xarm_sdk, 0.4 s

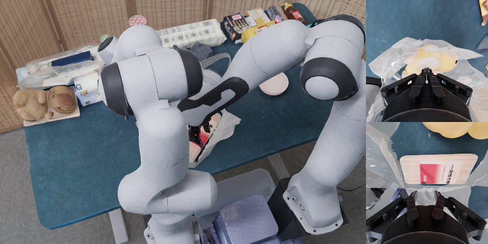R 266 63 98, -25 -24 -94, 70 -72 0, 50. L 432 177 111, -23 -46 -86, 72 -67 17, 1. Camera -339 299 1254, 50 -13 -86, -26 -97 0
right.set_servo_cartesian([265.9, 63.5, 97.6, -179.9, 20.1, 44.4])
right.set_gripper_position(498)
left.set_servo_cartesian([431.8, 177.3, 111.0, 169.0, 29.1, 41.5])
left.set_gripper_position(13)

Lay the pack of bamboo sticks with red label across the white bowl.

right.set_servo_cartesian([265.6, 60.2, 89.7, -180.1, 22.3, 44.3])
right.set_gripper_position(497)
left.set_servo_cartesian([432.5, 176.1, 106.8, 169.0, 29.1, 41.4])
left.set_gripper_position(1)
